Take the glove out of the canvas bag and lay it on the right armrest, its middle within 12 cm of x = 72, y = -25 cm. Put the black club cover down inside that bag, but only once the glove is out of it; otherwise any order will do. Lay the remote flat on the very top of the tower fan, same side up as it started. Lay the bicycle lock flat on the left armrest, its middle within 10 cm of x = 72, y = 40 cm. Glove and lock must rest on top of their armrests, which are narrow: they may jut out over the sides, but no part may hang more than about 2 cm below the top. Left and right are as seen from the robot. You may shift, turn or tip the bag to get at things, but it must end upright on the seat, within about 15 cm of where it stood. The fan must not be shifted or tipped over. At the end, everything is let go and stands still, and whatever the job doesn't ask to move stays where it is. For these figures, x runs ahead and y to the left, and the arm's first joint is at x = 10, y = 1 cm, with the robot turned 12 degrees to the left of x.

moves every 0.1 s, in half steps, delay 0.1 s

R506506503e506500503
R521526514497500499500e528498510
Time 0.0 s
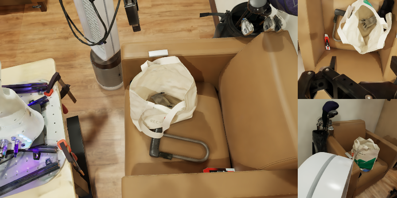C562 R491659393516598486492515599087e372592355

R546556530494500501500e559498520
R570594548491500500500e596500534
R594634567490500503500e636506544
R606668585493498504500e668518549
R610696601498498505500e693536549
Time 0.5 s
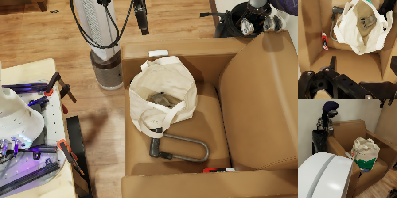C562 R500677402515597483489518598087e385593359

R602716620504498507500e708556546
R584728636512498509500e711576539
R563660602511500508500e657564524
R550658607516500509500e651576513
R537654614523502508500e644588508
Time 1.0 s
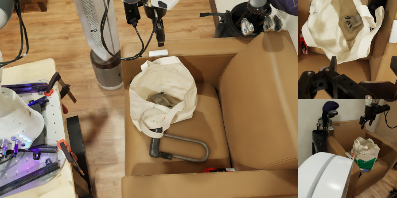C562 R510716422510599488485513598087e415602366

R522664632528504510500e645602503
R508666635532506512500e639612499
R502646624533508514500e622610494
R504610603529508511500e598596492
R510568572522508506500e568572490
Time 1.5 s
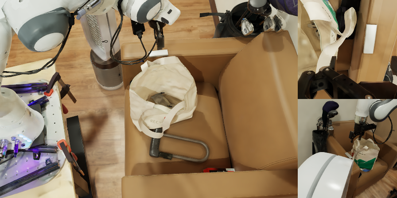C562 R508742442503600503485497599087e434615367

R517530543513506502500e541544491
R520506523507506501500
R520494512
R517492507
R514494504
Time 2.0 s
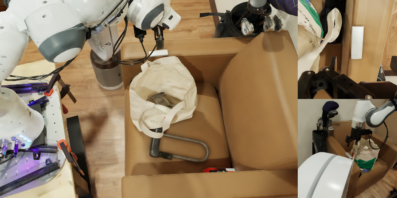C562 R508749449500599511488489599087e441623366

R511496503
R508498502
R504500500
hold
hold
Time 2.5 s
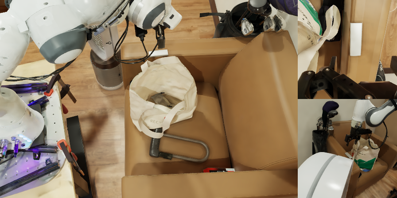C562 R510748449501599512489489599087e442624365

hold
hold
hold
R496528502497498499482
R496558509497498499482
R496574514497500499485
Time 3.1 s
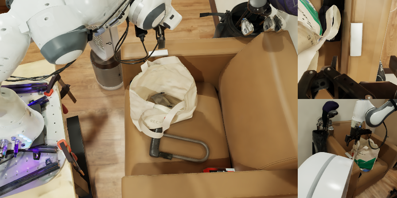C562 R509750449500599511489490599074e443625366

R499588519496500497487
R505588522500500496491
R509568520502500495491
R511558517
R514550513
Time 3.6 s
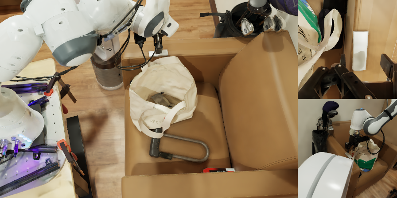C562 R507764450499600508489492599060e446632369

R515544510
R513538511
R511534512
R510528510
R510526510
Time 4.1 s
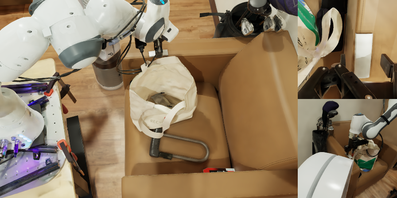C562 R508771451499600508489492599060e449637371

R512524509
R512520509
R510520510
R510520510
R509516509502500495491
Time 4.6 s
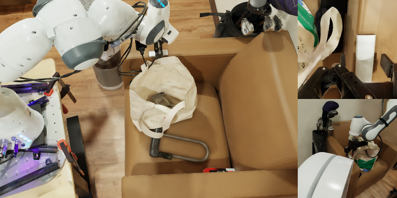C562 R508774451499600508489492599060e450639371

R509510509502500495491
R509506509502500495494
R509504509502500495500
R508504507502500495500
R508504507
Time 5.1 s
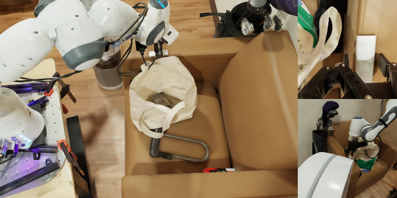C562 R508775451500600508489492599051e450640372

R506504506
R505502504
hold
hold
R502498499500500500460
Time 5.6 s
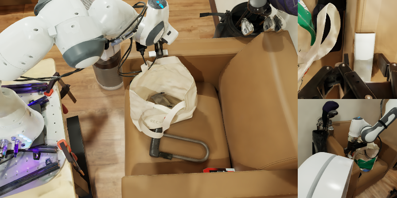C562 R509776452502600509489491599051e450641374

R499498498500500500460
R497498499501500502460
R497498499501500502462
R497498499501500502470
R497498499501500502470
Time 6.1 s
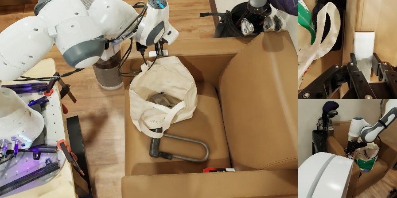C562 R510776452502600509489491599030e450641374

R497498499501500502470
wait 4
R496498500
R496498500
R496500500
R496500500
R496500497
R496500497
R496502497
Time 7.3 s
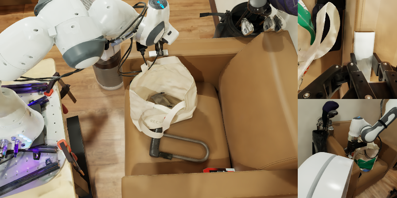C562 R510776452501600509489491599030e450640373

hold
R496452505
R492402511
R479362520497496499490
R466338521495490498490
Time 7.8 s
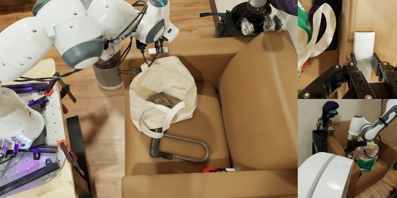C562 R509768456501599512489488599030e448636372

R443340529492486498490
R428350535489482497490
R417364541489480497490
R416370542489480497490
R419374544490480499490
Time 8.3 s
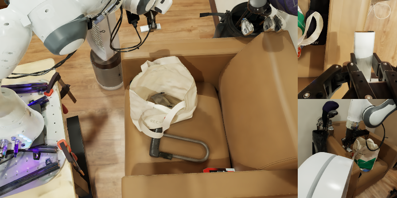C562 R499743465500599511479489597030e439623371

R422374545489480497490
R424374549491480496490
R425372550491480496490
R427370554491480496490
R432368555491480496490
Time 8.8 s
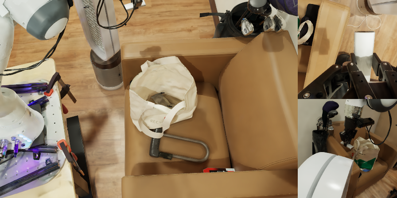C562 R480718478499600508464492593030e428613374

R435366561493480495490
R436366562494480497490
R434370566494480497490
R431374570495482498490
R424386578495480498490
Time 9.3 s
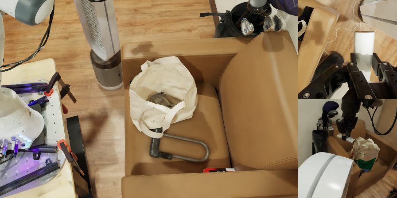C562 R465695491499600505450496587030e420608378

R419396585495480498490
R424420583495482498490
R434442579496484500490
R447462574496486500490
R477480558496492497490
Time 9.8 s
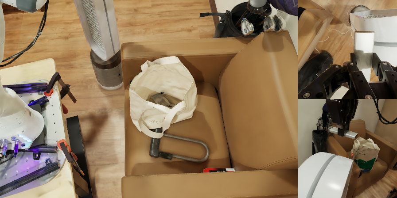C562 R447681503499600503440497580030e416609385

R480490559496494497490
R475496562495494496490
R467498568495492496490
R472498561497494495490
R476502556497496495490
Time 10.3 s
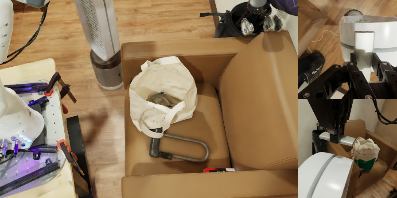C562 R435679514497600502432497573030e416614394

R486504549497500495490
R492504543496502493490
R497504540496502493490
R501504536496504493490
R506502531499504494490
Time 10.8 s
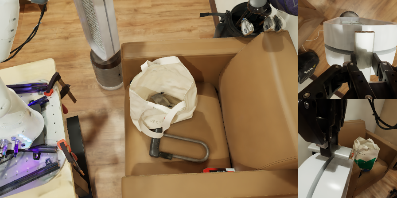C562 R429680520497600501429497570030e414619401

R508502527499506494490
R511502524498506492490
R510502522498506492490
R508502523498504492490
R511500519498506492490
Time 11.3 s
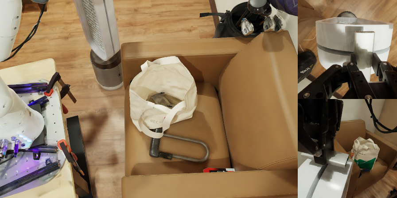C562 R426681523496600501427497569030e413621404

R515500515498506492490
R520498512498506492490
R524498510498508492490
R523498508498508492490
R523498508497508490490
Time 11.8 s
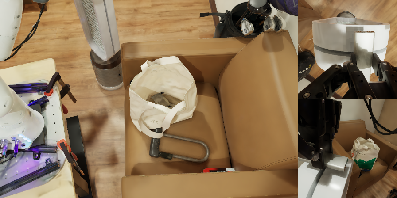C562 R426681524497600500427497568030e413623406

R516498509498506492490
R509498509500506496490
R506498506
R503498501
hold
